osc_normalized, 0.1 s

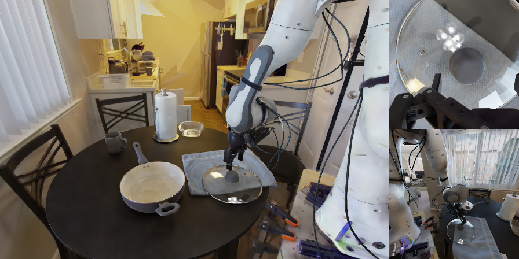R 384 -105 112, -2 0 -100, 12 99 0, 89. Camera 131 569 598, 52 -75 -41, -82 -57 0

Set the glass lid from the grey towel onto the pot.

[0.001, -0.003, 0.001, 0.000, 0.000, 0.000, -1.00]
